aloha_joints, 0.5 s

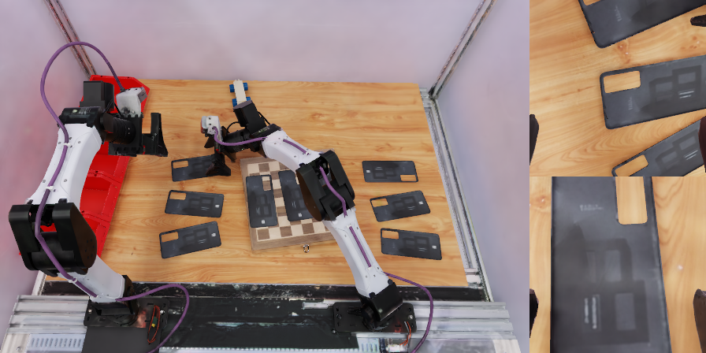R joints 34 148 119 -13 -54 -37, 434 141 41, -10 91 -40, 99 12 2, 92. L joints 4 93 84 -53 20 4, 369 272 178, 46 -32 -83, -16 -95 27, 91. Camera -157 -26 992, 49 0 -87, 2 -100 1
[0.068, 1.625, 1.462, -0.921, 0.356, 0.067, 0.99, 0.596, 2.583, 2.080, -0.231, -0.947, -0.652, 1.00]

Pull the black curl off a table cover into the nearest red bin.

[0.068, 1.625, 1.462, -0.921, 0.356, 0.067, 0.99, 0.620, 2.697, 2.276, -0.356, -0.988, -0.713, 1.00]
